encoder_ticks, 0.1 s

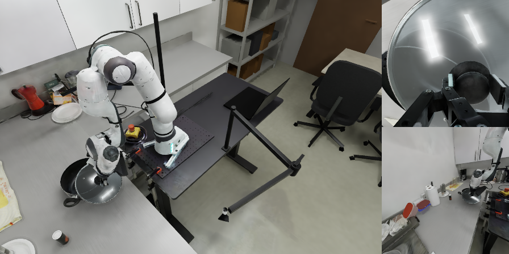R joints -17 17 7 -150 -100 155 108, 398 -83 126, 20 -41 -89, 39 87 -32, 46. Camera 498 707 1187, -50 -48 -72, -70 72 0
1858,2237,2130,343,912,3806,3279,46

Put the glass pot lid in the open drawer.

1863,2180,2138,312,977,3810,3224,6
